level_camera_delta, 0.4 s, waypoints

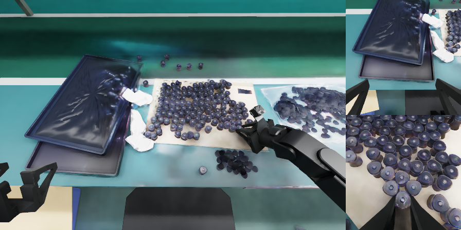R 238 501 224, -41 71 57, 80 -1 60, 20. L -298 322 59, 0 70 71, 100 0 0, 99. Base. Camera 522, -1 87 49, 100 1 0

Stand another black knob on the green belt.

R500462503497500499494 L500500500500500500499 B500500500
